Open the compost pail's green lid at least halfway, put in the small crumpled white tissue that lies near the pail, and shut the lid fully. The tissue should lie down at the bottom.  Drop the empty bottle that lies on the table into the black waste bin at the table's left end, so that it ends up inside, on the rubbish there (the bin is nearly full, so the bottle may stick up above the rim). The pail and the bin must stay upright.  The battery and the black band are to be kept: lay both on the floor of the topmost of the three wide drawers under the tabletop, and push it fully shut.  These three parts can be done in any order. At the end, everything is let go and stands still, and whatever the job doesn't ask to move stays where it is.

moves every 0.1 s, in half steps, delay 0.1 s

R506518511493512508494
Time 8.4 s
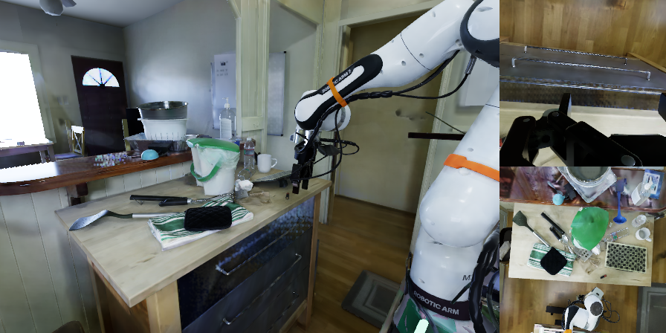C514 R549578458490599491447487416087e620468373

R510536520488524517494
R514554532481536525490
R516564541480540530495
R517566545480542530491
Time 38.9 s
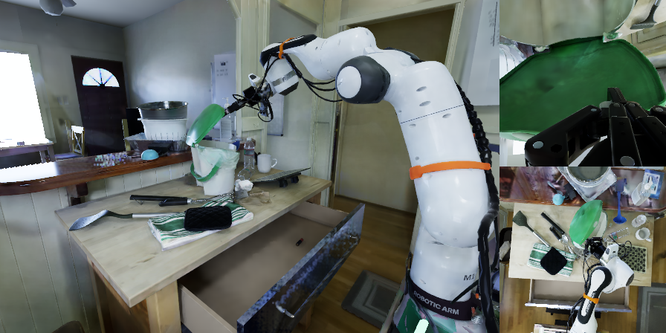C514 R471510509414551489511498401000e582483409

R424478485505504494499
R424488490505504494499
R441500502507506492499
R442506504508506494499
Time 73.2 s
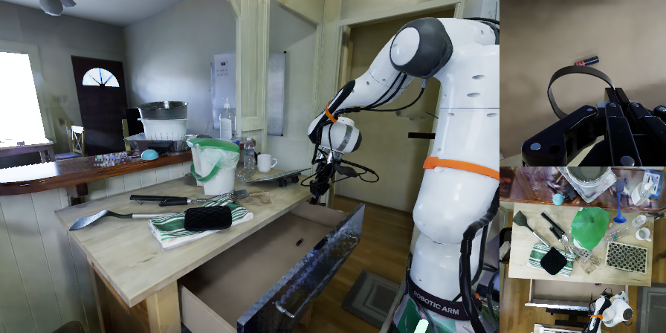C514 R569602485469594489430469435005e605471396

R511604554
R506602558505498496494
R501600564508494497494
R492600569513490500494
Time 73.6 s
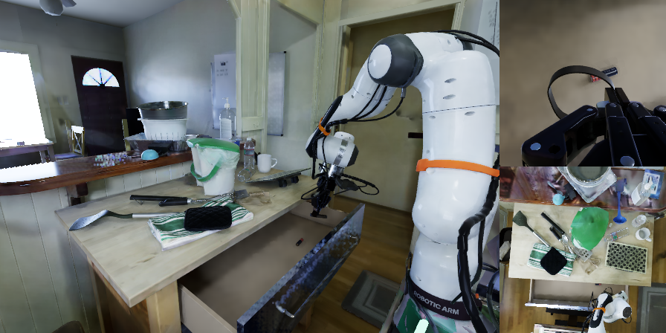C514 R572615486469595489430470435005e599475404

R488596570517486502494
R487576562516488501494
R485566559517486502494
R481554557518484504494
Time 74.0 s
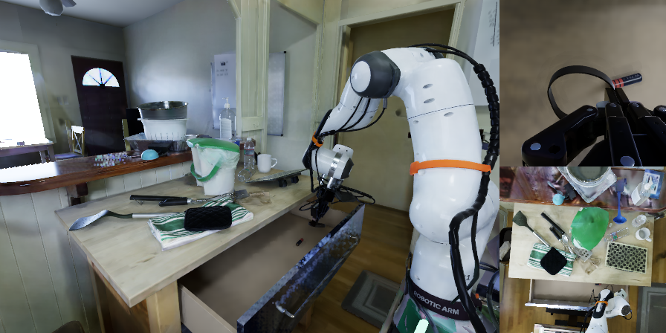C514 R572628490469595493435474429005e593481413

R479548556519484505494
R480542553516486505494
R482536549514490505494
R482532546512490503494
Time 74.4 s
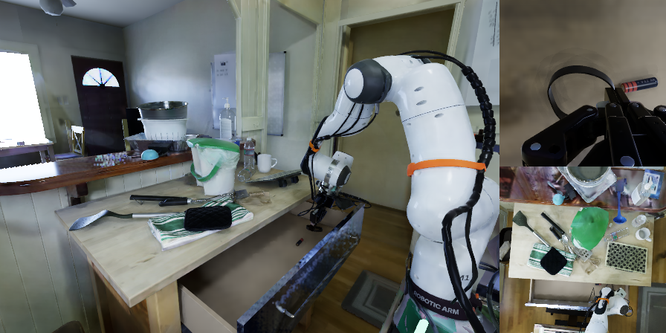C514 R571634492466594498440477423005e591484417

R482528546512492503494
R482528546511492502494
R481528544511492502494
R481528544511492502494
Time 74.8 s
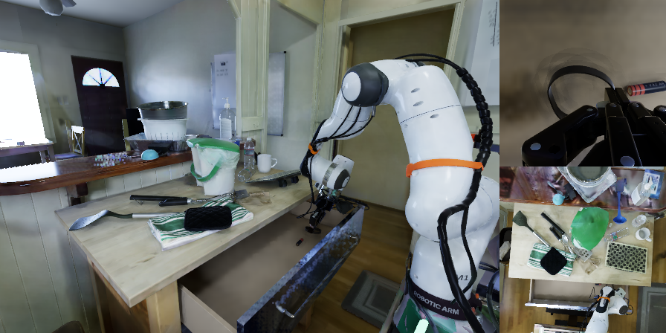C514 R570637494465594500443479420005e591486419

R481524542510494503494
R485518539507496502494
R486514538506498501520
R486510538506500501520
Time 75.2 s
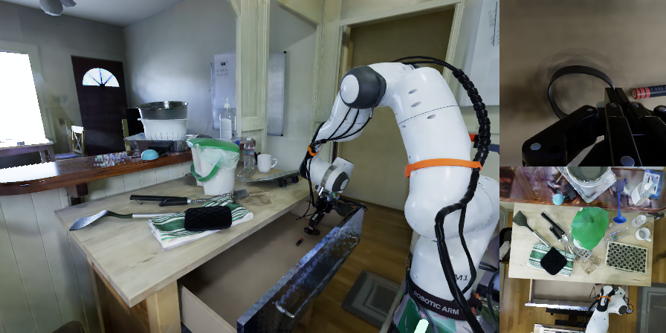C514 R570638494465594501445480419006e590487421

R483508538506500501519
R483508538504500502511
R487508532
R493508523
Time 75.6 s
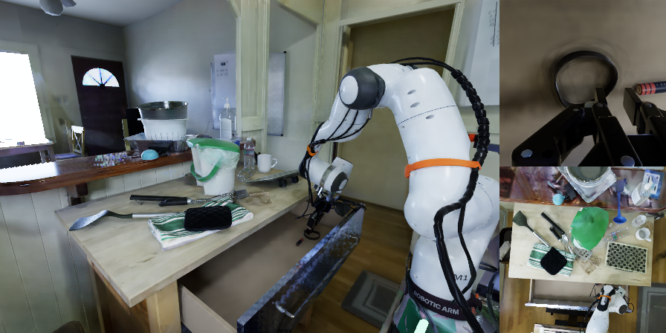C514 R569639496464593502445481419025e590488421

R497506512
R498502504
hold
R498496497
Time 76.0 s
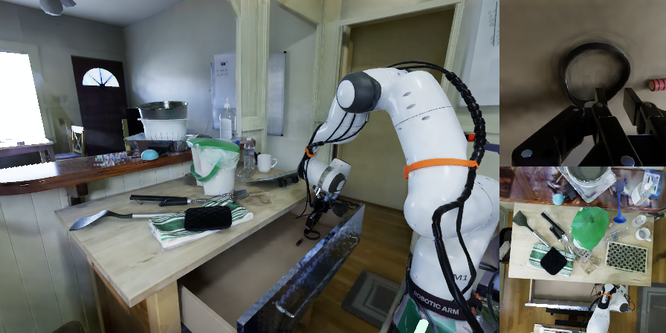C514 R568640499464593503445482418025e589490423

R499494496
R499494496
R499494496
R499494496
R499494496
R499494496
R499494496
R499494496
R499496496
R501496494
R501498494
R502500493
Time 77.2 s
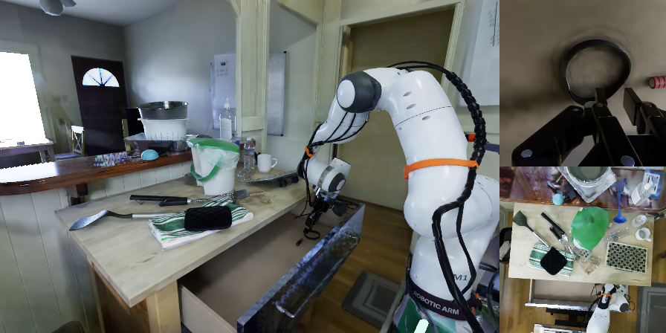C514 R568640500464593503445482418025e589490423

R502500493
R501500494
hold
hold
hold
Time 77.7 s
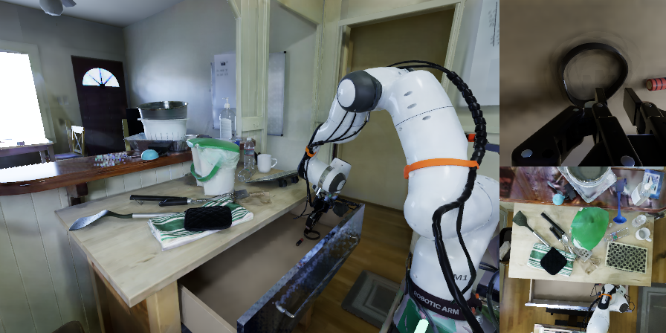C514 R568640499464593503445482418025e590489423

hold
R505458496
R511416492500500497500
R523376477500502493500
R532348463499506488500
R538340441500510483500
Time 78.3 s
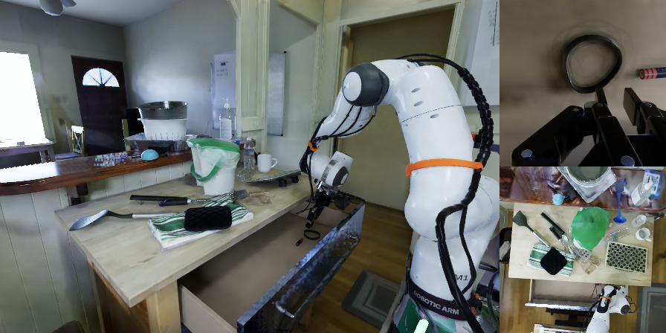C514 R570630499466594503445483418025e593484417

R545344423499514478500
R552368410497514480500
R556392405497514480500
R564426409497512482500
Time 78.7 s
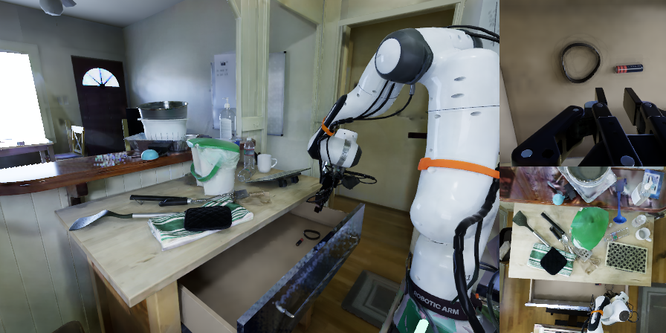C514 R577609491476597504441488420025e604472398

R566450415498510484500
R569472422499508486500
R572486430499506486500
R575494433499506486500
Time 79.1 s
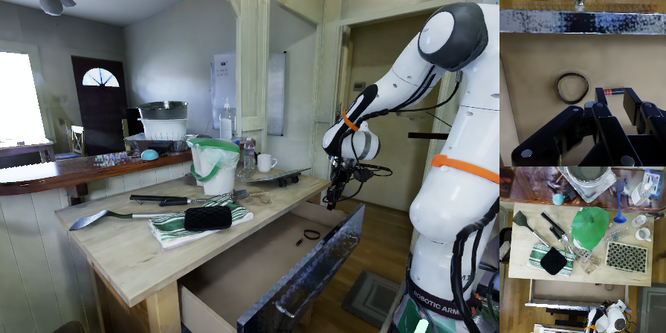C514 R588602477484599502438492422025e617468382

R574496436499506486500
R574496436501504484500
R573494437501504484500
R571498438501504484500
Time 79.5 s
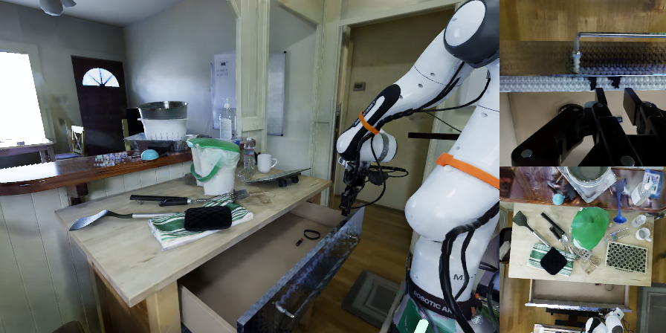C514 R598603467490599500437494423025e622468373

R571500438501504484500
R566518445502504486500
R563532450502504486500
R546556468502504489500
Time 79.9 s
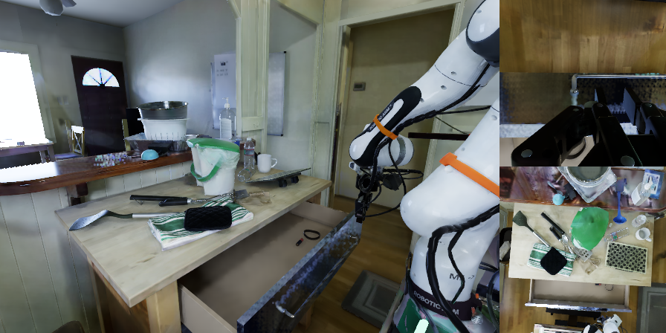C514 R607605457495600498437495423025e625469365

R532574489506504491500
R516588508507504492500
R512600519504504492500
R512608526502504493500
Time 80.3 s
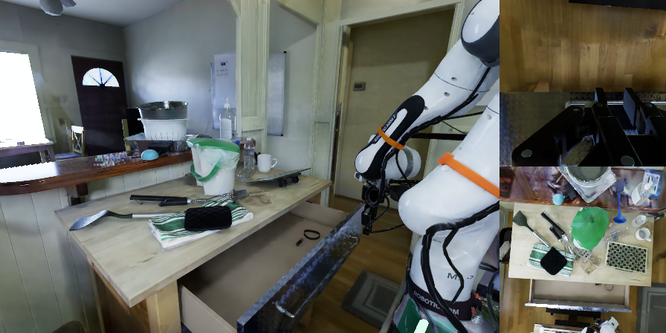C514 R610614451497600499436497423025e623468367

R507612530501502494500
R499600538501500494500
R495588546501500492500
R492558556503498490500
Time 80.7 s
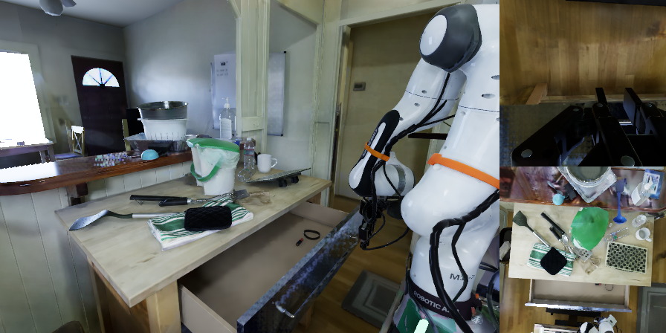C514 R609628450496600498435496424025e616469386

R489534561503498490500
R481518567506498495500
R472510569507498500500
R456508578510500507500
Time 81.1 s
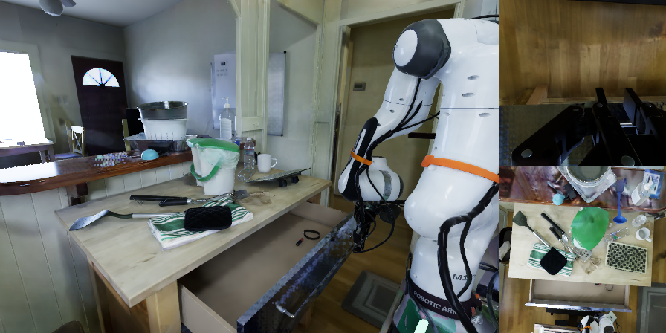C514 R606631454497600498435496424025e610471395

R446510584513498510500
R431510595516498515500
R420510606518498517500
R413510611517498520500
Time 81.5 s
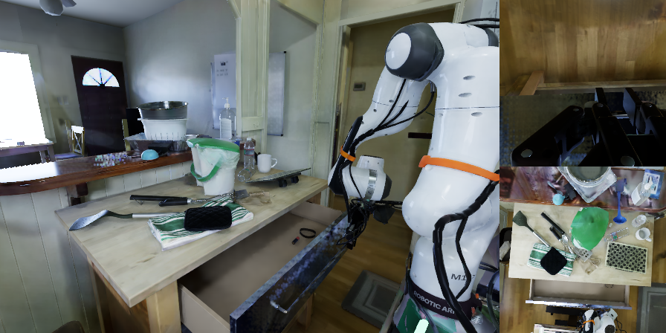C514 R598632461488599502435494424025e605472399

R410510613517498520500
R410508613517498522500
R410508613515500524500
R409508614514500522500
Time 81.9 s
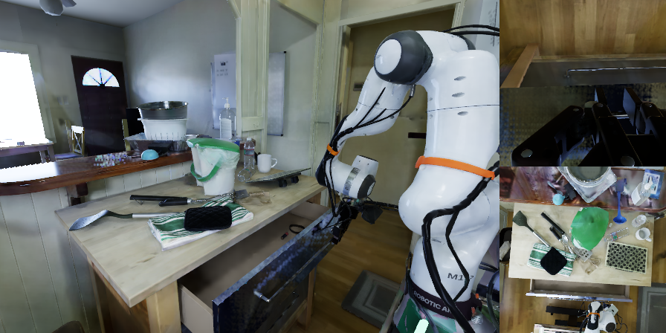C514 R587632470477597509436492423025e602475404

R409508614514500522500
R407508616513500520500
R409508614512502519500
R428506597508502514500
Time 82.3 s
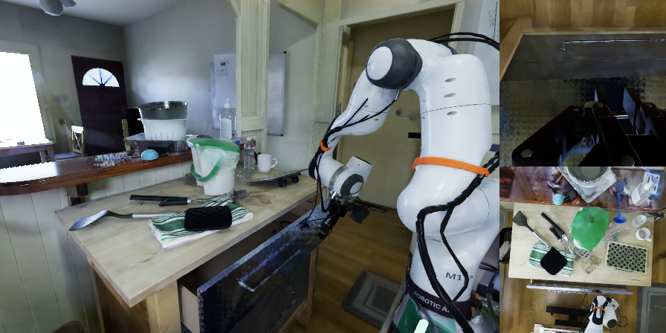C514 R577632478469594513437490423025e600477409

R433506591507502510500
R440506583506502508500
R444508575505502506500
R449508569503504508500
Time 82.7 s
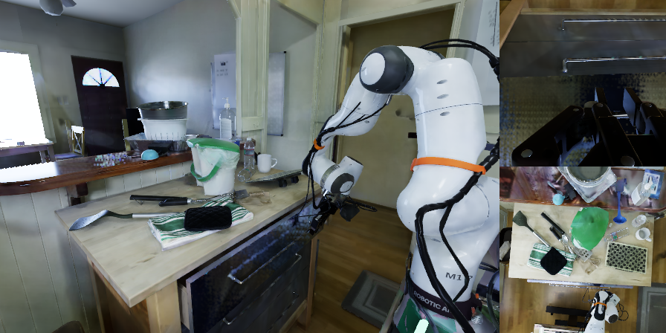C514 R570632486465593515438490422025e598480413

R451508565502504506500
R455506559501506504500
R457506555502504503500
R459506551
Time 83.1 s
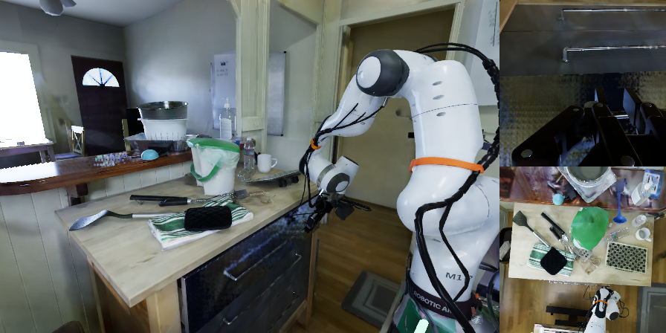C514 R566633490464592516439489422025e597482415

R460506550
R460506550
R462506549
R467506545
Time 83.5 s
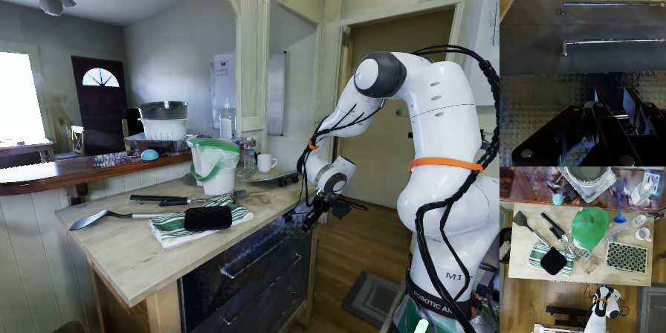C514 R564633493463591516439489422025e596482417

R471506542
R475506537
R478506534
R481506532
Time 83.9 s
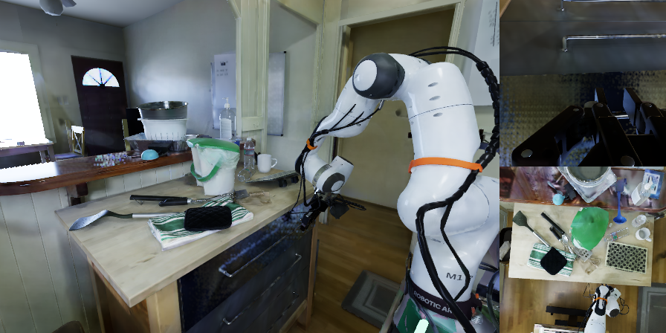C514 R562633494463591516439489422025e596483417

R485504529
R488504524
R493502518
R498502511
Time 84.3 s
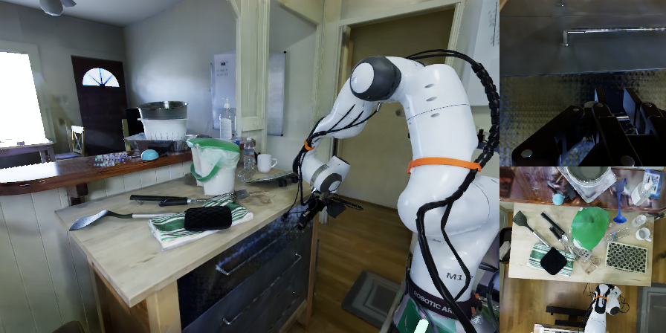C514 R560633496463591516438489422025e595484419

R499498508
R499496508
R500494507
R500494507
R499494506
R499494506
R499494506
R499494506
R499494506
R499494506
R515494494
R531494479
R549486465
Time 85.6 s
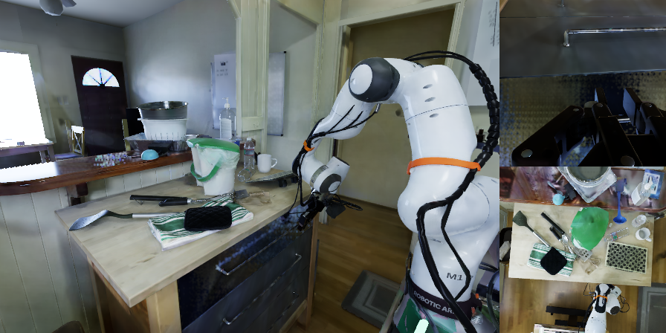C514 R560634497463591516438489422025e595485419

R565478450503496498500
R569434448508484494500
R566392448513472490500
R555354451516460488500
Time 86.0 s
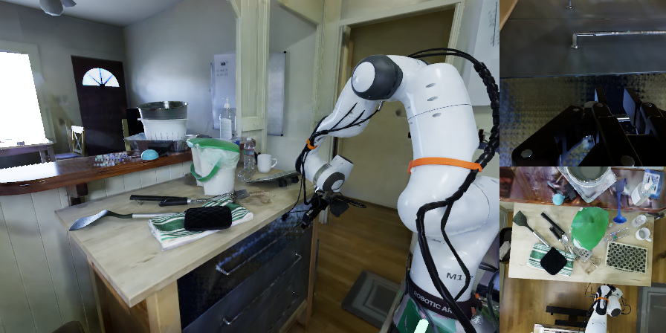C514 R565630498464592519439492421025e597482416

R545332446516456488500
R533376437508468494500
R523388437507466492500
R516400445507462490500
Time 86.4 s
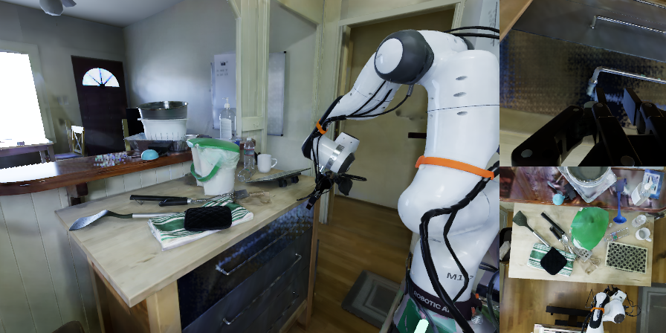C514 R569608501466591523455505411025e603473401

R502408463511454484511
R489410478514452485511
R474424492514452485516
R464436505514450485508
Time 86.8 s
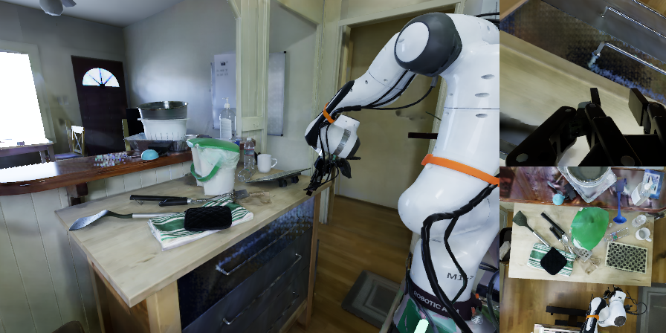C514 R566589502468591525478518404037e607470390

R458456511512452483514
R458472517511454484507
R457484520511454484513
R458492524510456483508
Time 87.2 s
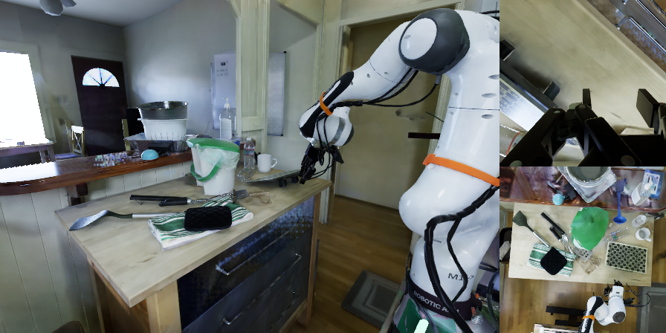C514 R558580507469591527496527404052e607469389

R459498529510456483513
R459500531508456484507
R458502534508456484511
R458502537508456484506
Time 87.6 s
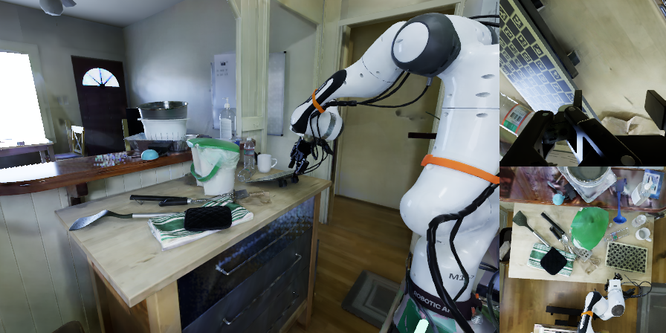C514 R549574514469590530515536408066e604470392

R457506540510456483510
R457508543510456483506
R457512545510458483508
R458514547510458483500
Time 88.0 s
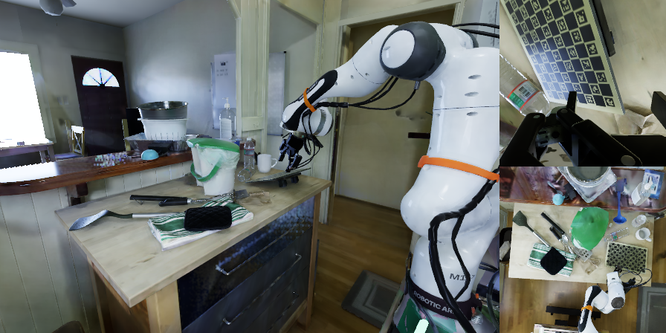C514 R540570522470590532534542416077e601473398

R457516550508458481506
R459518551507458482500
R458522554507460482500
R459524556508460484500
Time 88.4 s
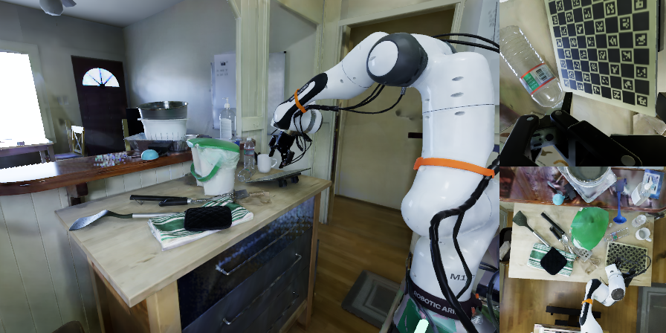C514 R530568531470589534553546428083e596477406

R459528559508460484500
R459530559508460484500
R460532560510460483500
R460532563510460483500
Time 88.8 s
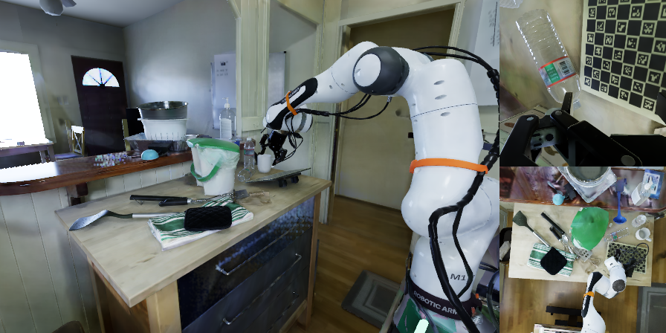C514 R523567539469588536564547440083e592481413

R460534563508462484500
R458532564508462484500
R460532566508462484500
R461532565508462484500
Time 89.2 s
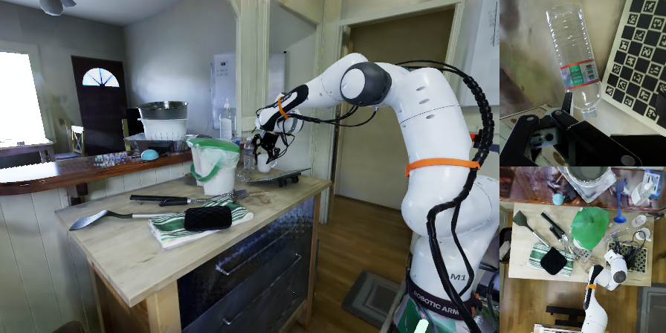C514 R514568549468587537576547455083e588488421

R476530548505470486500
R480536543503476488500
R486538538502478489500
R487540532500480490500
